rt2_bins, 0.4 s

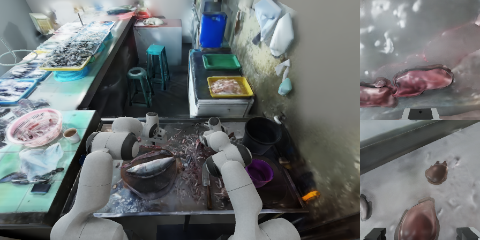R 807 -294 46, 41 -24 -88, -49 -87 1, 65. L 634 210 72, -17 3 -98, -18 -98 0, 0. Camera -86 -12 1129, 68 2 -73, 4 -100 1

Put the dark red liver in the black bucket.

0 131 127 121 129 127 129 33 128 128 128 128 128 128 255
